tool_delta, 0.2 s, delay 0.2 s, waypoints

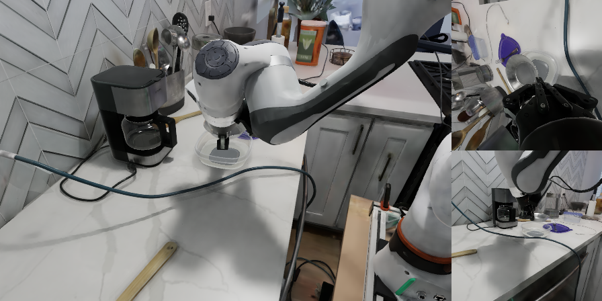R 1 406 630, 4 80 60, -5 60 -80, 3. Camera 518, 0 59 81, 100 -1 0

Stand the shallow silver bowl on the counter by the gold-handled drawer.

R504535460500499499497
